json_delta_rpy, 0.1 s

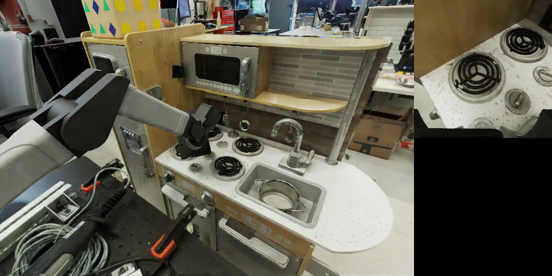R 600 95 127, 45 63 -64, 82 -58 0, 52. Camera 194 -328 580, 63 55 -54, 64 -77 -4

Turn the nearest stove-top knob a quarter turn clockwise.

{"arm": {"grip": 0.71}}
